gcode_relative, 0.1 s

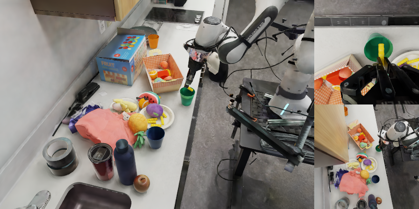R 502 139 127, 22 2 -98, -5 100 1, 11. Camera 378 1057 850, 21 -70 -68, -96 -29 -1

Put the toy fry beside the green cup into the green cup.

G91 G1 X0.5 Y0.0 Z-4.9 A0.0 B0.0 C0.0 S0.0
